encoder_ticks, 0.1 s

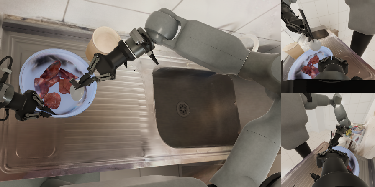R joints 50 59 -106 90 78 17 -65, 347 47 326, -50 67 -55, 82 57 -6, 5. L joints 150 20 -85 -111 -37 -16 42, 285 95 209, -16 -81 -57, -95 29 -14, 5. Camera 139 213 1020, 25 -46 -85, -7 -89 46
2617,2725,845,3067,2941,2240,1308,5,3754,2280,1086,783,1630,1866,2524,5

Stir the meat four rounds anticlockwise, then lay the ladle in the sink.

2612,2725,849,3069,2950,2237,1311,0,3754,2280,1086,783,1630,1866,2524,0
